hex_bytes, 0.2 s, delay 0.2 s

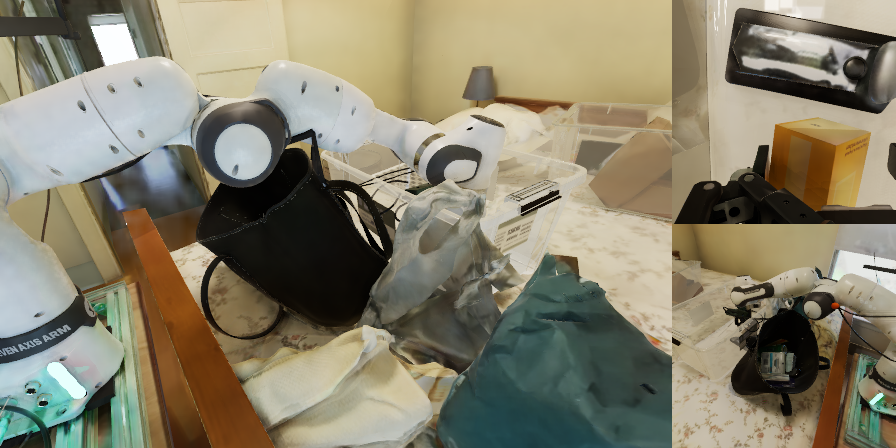R 241 500 689, -13 99 7, 81 6 59, 84. Camera 544, -2 49 87, 100 5 0

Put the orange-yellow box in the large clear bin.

8027F98058008008000B6
